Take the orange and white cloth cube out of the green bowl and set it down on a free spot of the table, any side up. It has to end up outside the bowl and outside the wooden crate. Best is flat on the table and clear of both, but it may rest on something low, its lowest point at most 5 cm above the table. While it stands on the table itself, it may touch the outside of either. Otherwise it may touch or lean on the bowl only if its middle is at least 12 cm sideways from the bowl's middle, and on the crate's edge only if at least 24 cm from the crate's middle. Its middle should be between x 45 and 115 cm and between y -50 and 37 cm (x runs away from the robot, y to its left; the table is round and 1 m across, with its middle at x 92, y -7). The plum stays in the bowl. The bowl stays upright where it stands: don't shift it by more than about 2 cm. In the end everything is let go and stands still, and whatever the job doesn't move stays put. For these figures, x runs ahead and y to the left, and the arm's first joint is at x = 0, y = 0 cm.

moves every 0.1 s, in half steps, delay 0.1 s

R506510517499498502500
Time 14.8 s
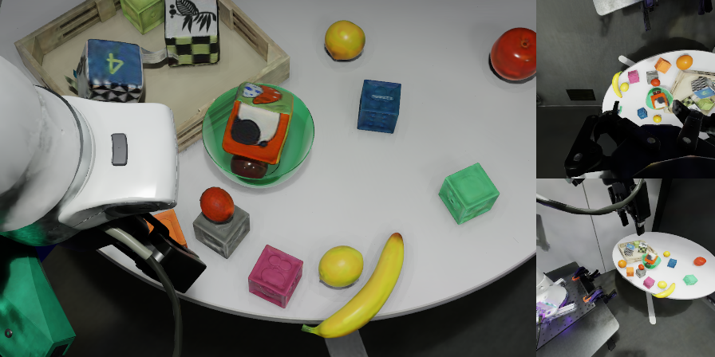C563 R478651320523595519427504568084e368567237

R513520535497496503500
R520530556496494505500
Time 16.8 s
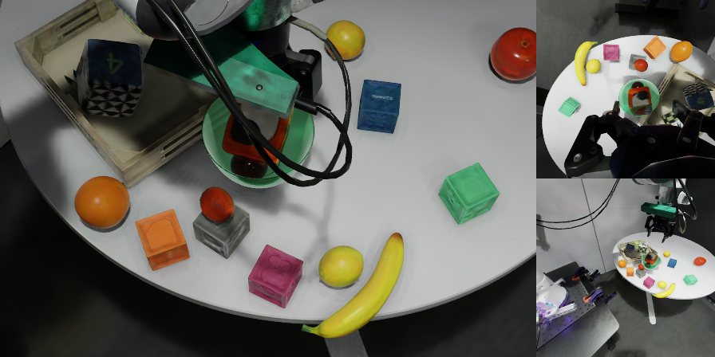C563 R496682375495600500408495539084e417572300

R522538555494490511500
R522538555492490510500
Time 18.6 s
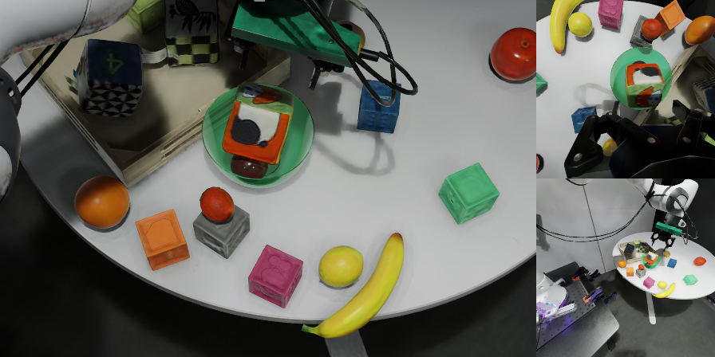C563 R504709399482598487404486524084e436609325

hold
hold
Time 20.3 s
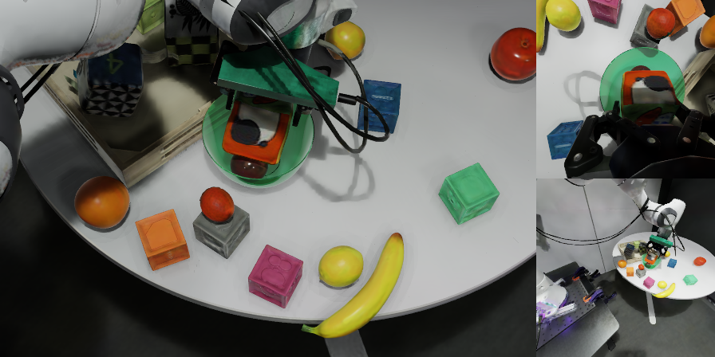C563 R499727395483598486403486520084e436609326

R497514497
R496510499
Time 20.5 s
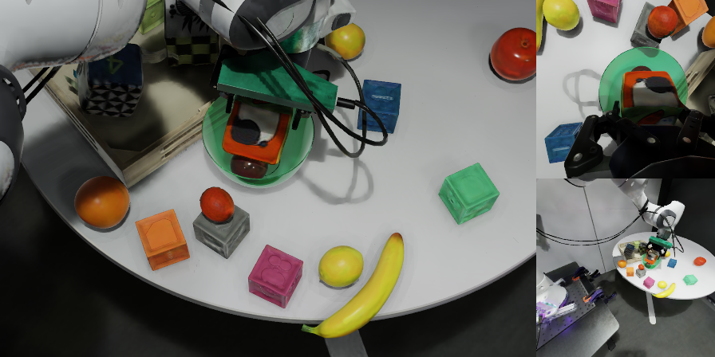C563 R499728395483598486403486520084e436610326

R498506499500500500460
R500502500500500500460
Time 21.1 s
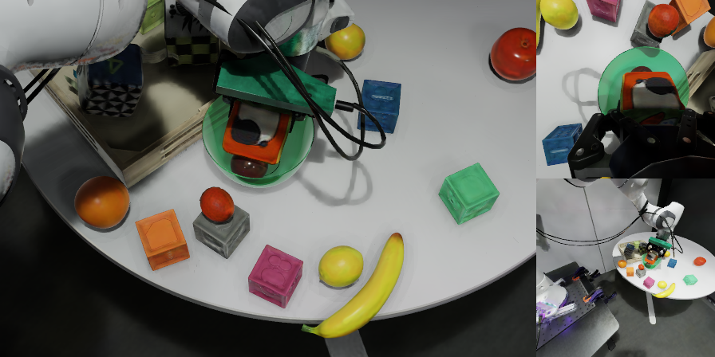C563 R498729395483598486403486520073e436610326

R500502500500500500460
R500478500
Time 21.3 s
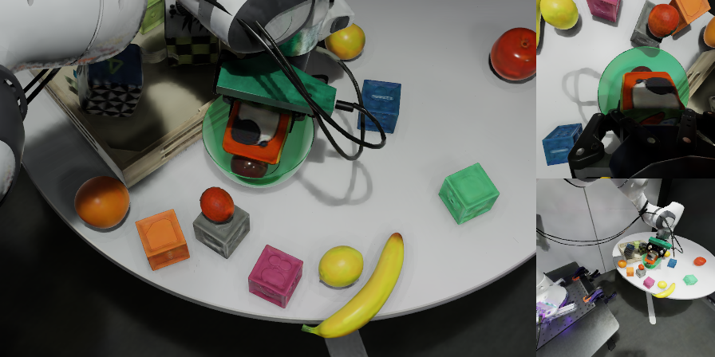C563 R498729395483598486403486520072e436610326

R500454500
R505414498
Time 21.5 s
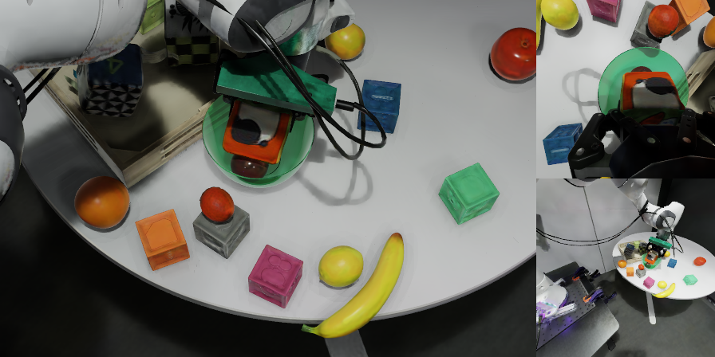C563 R499727395483598487403486520072e436609326

R510394491
R539404480510502495490
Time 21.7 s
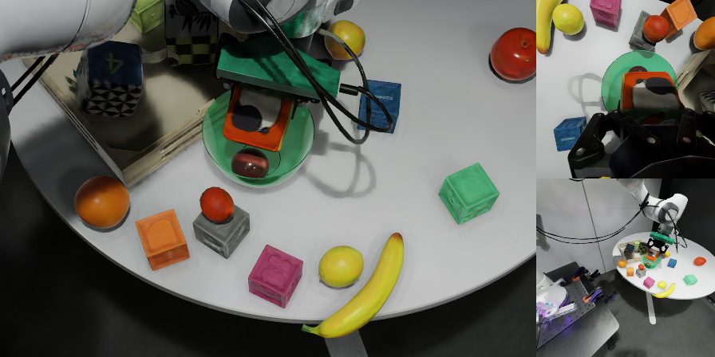C563 R499718395483598487403486520072e435605324

R563424474521502490490
R574462467525502490490
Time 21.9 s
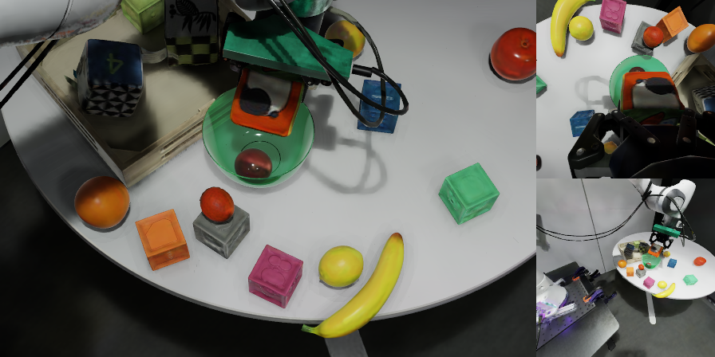C563 R504708394485599491403488520072e434600321

R565486473522500491490
R559498483522500491490
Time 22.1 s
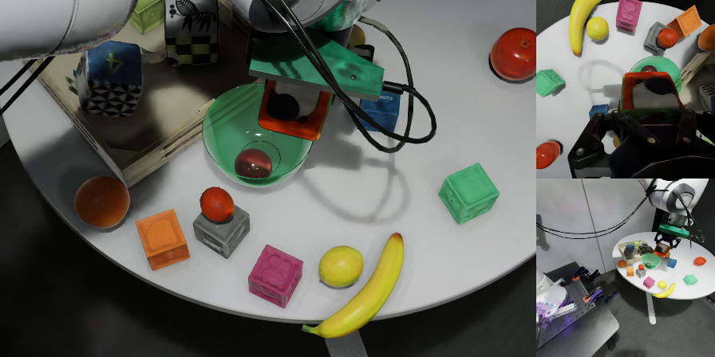C563 R512705390489599500403489520072e435595316

R562502482525502490490
R564498477525502490490
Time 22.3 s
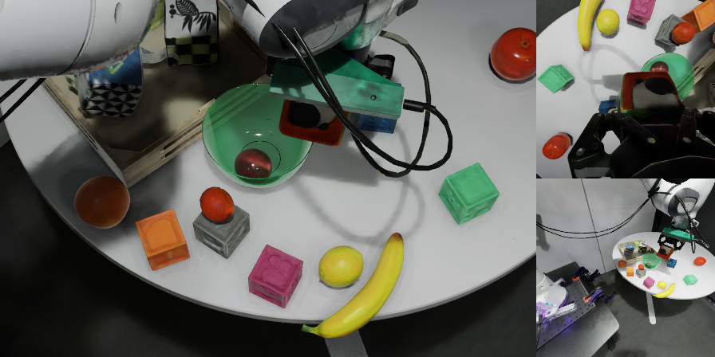C563 R519705389493599508402491519072e437595314

R562504476525500490490
R553520483524500492490
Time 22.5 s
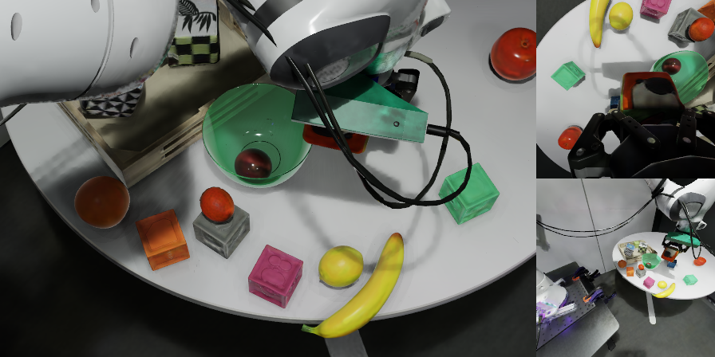C563 R526705386496599516402493519072e440594311

R552534485525502490490
R552542485523502489490
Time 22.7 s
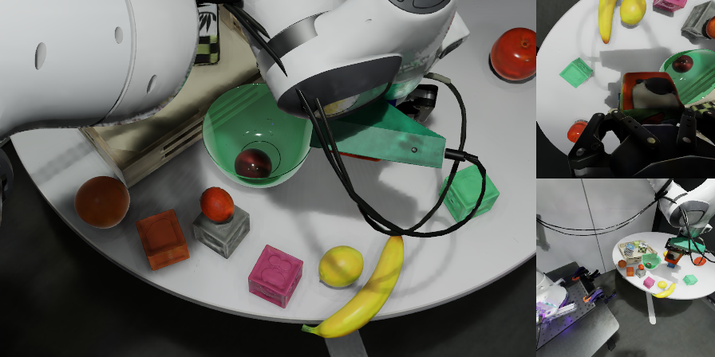C563 R532708384499597525402495519072e442595308

R535554492522502491490
R520558499522500493490
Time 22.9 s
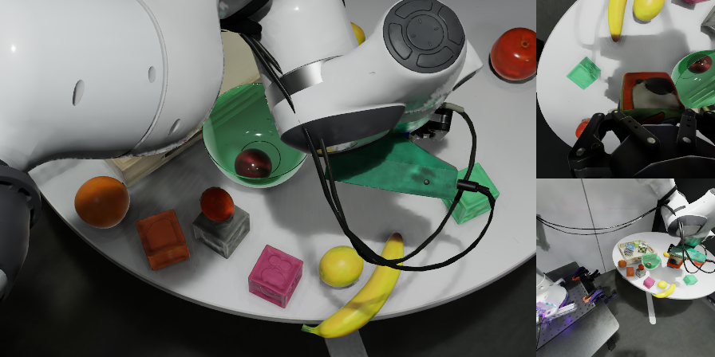C563 R537713382503595532402497520072e446597306

R515564501521500490490
R510562502515500493490
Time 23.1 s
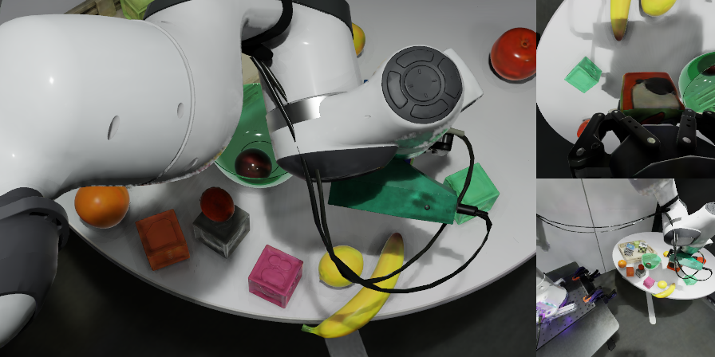C563 R539720382506592539402498520072e449600304

R503550503510500495490
R501538504507500498490
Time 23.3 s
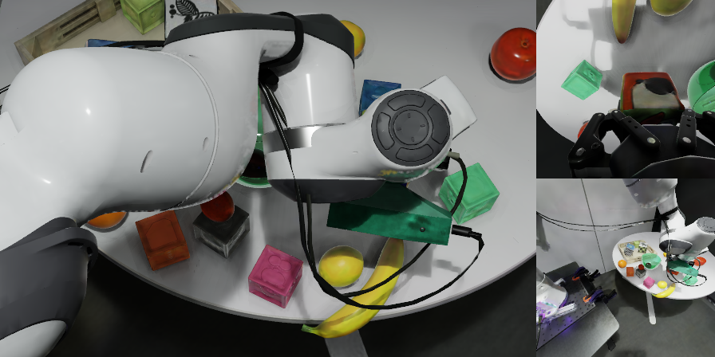C563 R540727381508590543402499520072e453604303

R502528507505500498490
R503524503
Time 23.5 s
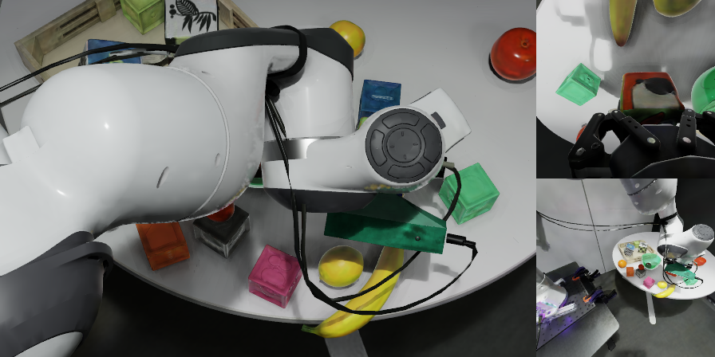C563 R540731381508589545402499520072e454607303

R503512503
R501508504
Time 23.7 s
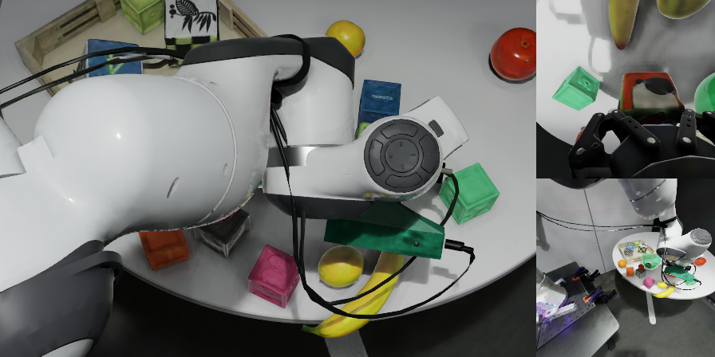C563 R540733381508589545402499520072e455609303

R501506504
R501512503
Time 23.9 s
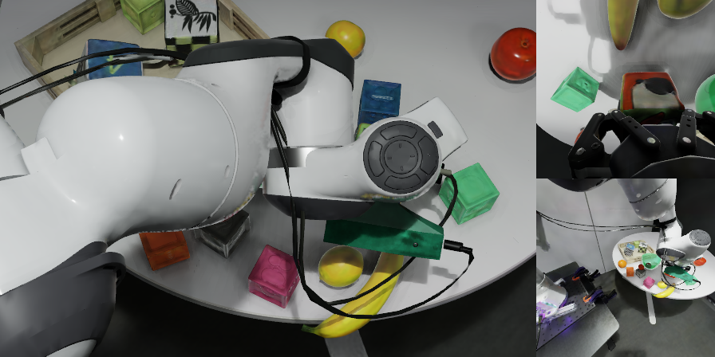C563 R540734382508589545402499520072e456609303

R501514503
R501510503
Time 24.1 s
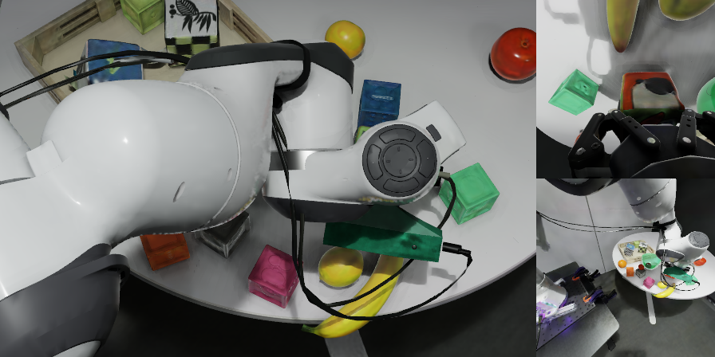C563 R540736381508589545402499520072e456611303

R503510503
R503504503
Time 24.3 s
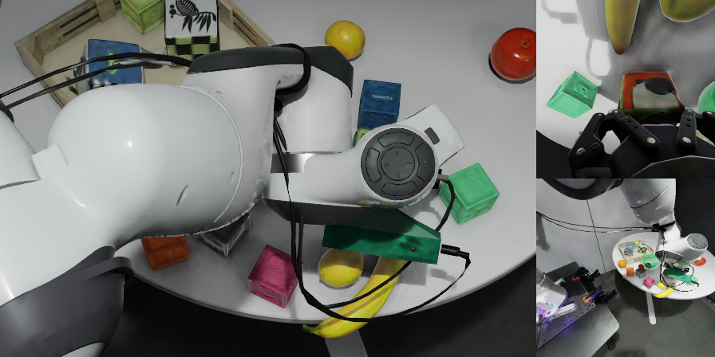C563 R540738381508589545402499520072e456612303

hold
hold
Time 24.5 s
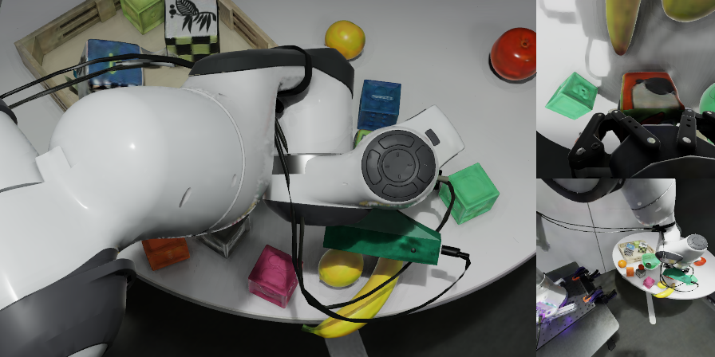C563 R540738382508589545402499520072e457612303

hold
hold
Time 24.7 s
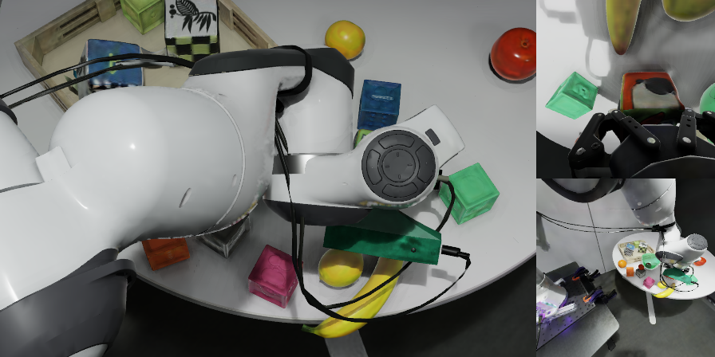C563 R540738382509589545402499520072e457612303

hold
hold
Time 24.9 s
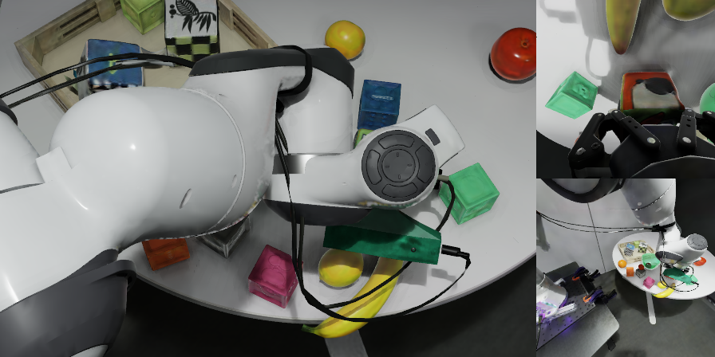C563 R540738382509589545402499520072e457612303

R500500500503500499514
R500500500503500499512
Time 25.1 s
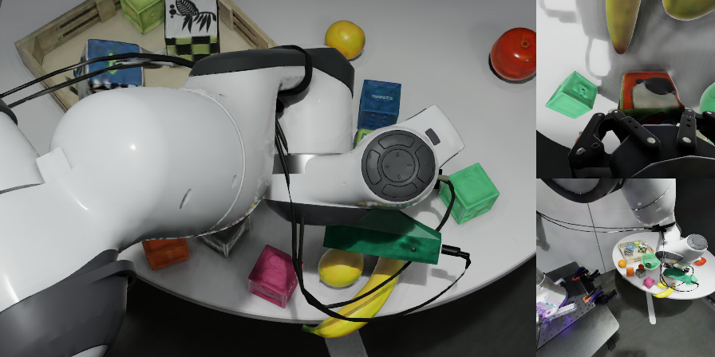C563 R540738382509589546402500520072e457612303

R499500497500500500512
R498498499500500500507
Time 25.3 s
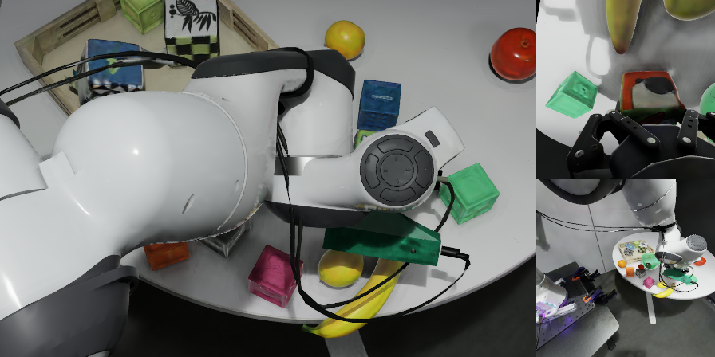C563 R540738382509588546402500520080e457612303

R497482497
R499466491
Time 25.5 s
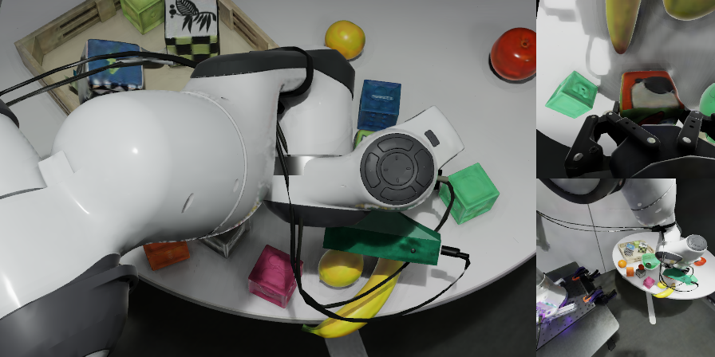C563 R540738382509588546402500519084e457612302

R495442483
R492428480
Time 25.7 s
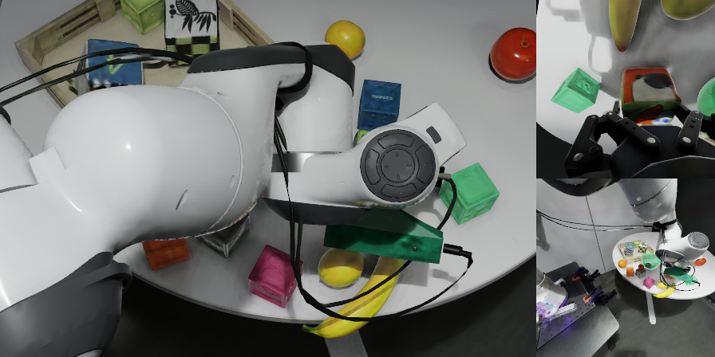C563 R540733381509588546402500520084e456609302

R491424478
R493426478
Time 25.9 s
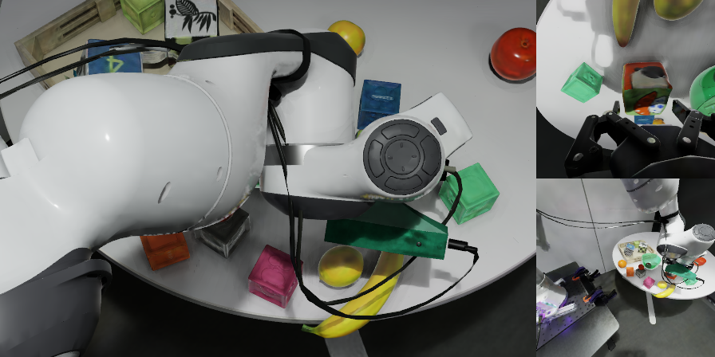C563 R540725379509588547402500520084e454603300

R493430478
R493432478
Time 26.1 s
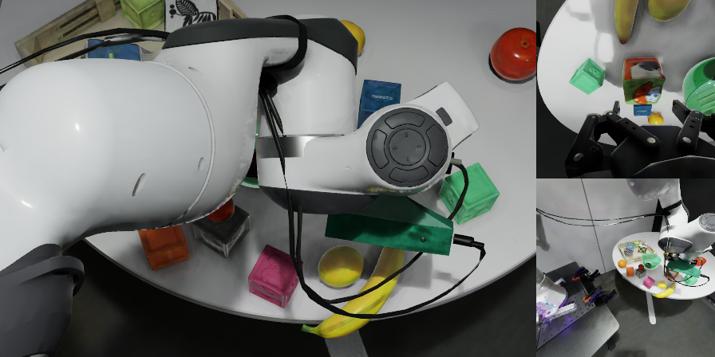C563 R539718377509588547402500520084e451597298

R494446483
R494462487
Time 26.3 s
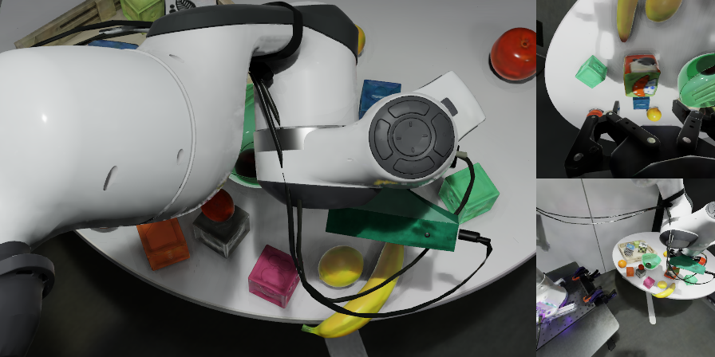C563 R539711376509588547402500520084e449593296

R496488492
R498500495
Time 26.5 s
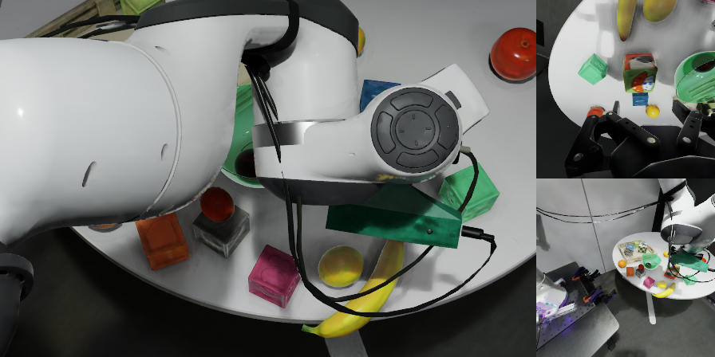C563 R539707375509588547402500520084e447590295

hold
hold
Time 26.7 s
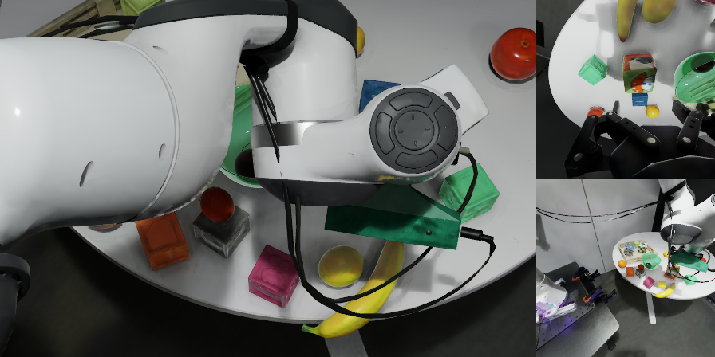C563 R538708375509588546402500520084e447590295

hold
hold
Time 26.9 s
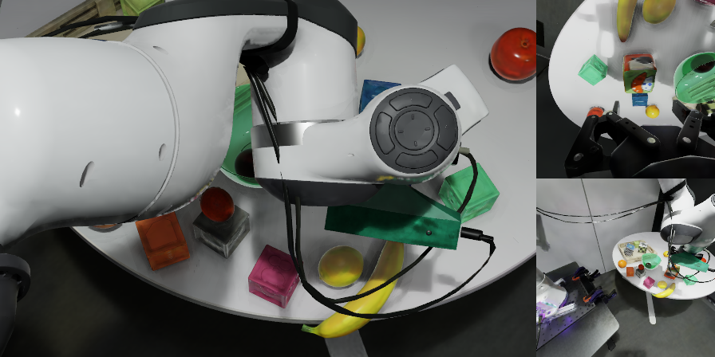C563 R538708374509588546402500520084e447590295

hold
hold
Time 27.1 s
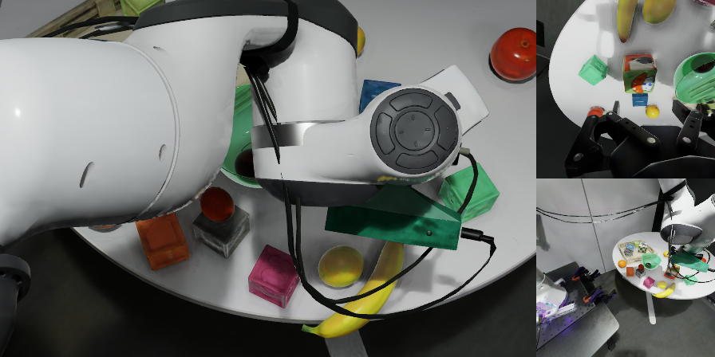C563 R538708374509588546402500520084e447590295

hold
hold
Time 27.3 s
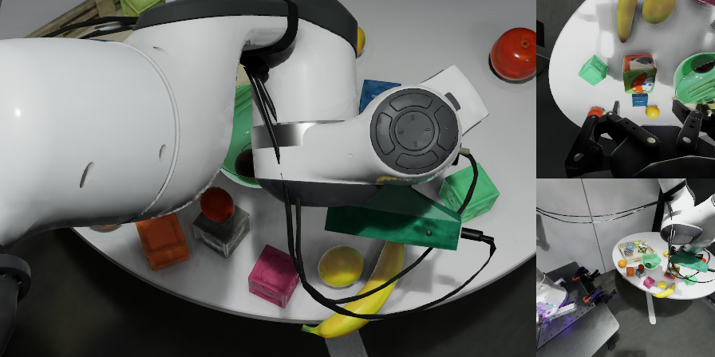C563 R538708374509588546402500520084e447590295

hold
hold
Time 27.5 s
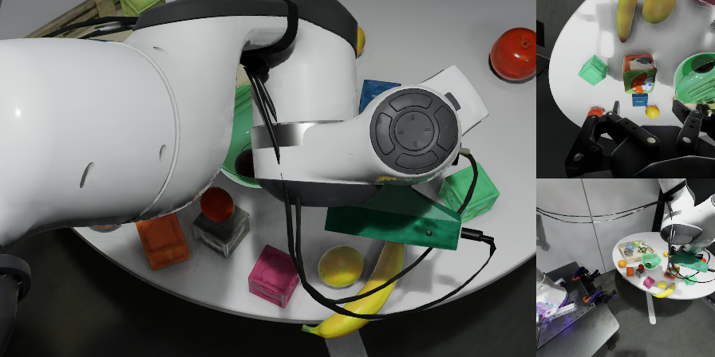C563 R538708374509588546402500520084e447590295

hold
hold
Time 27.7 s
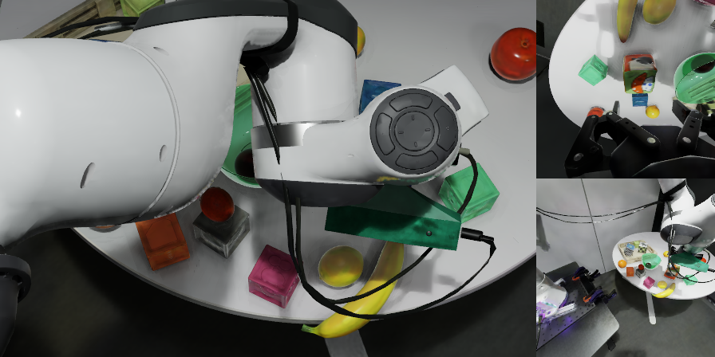C563 R538708374509588546402500520084e447590295

hold
hold
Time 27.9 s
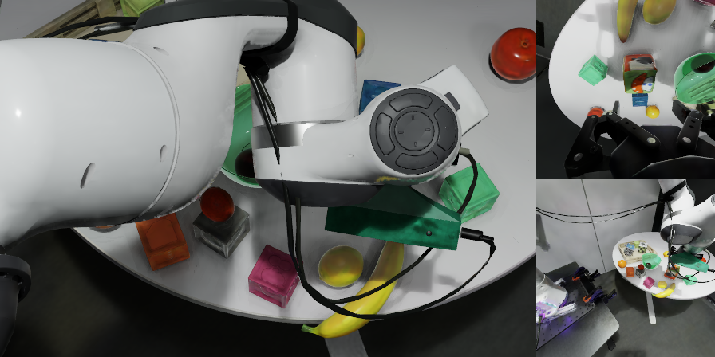C563 R538708374509588546402500520084e447590295

done
